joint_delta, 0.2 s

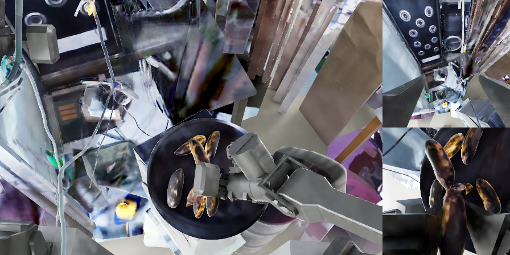R joints 50 68 29 -13 -10 52, 167 -62 70, 25 58 -77, 11 -81 -57, 26. L joints 0 69 75 -43 -1 -1, 355 317 307, 80 3 -60, 3 -100 0, 86. Camera -81 -28 810, 46 3 -89, 6 -100 0

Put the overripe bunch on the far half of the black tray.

R506472528434532598498
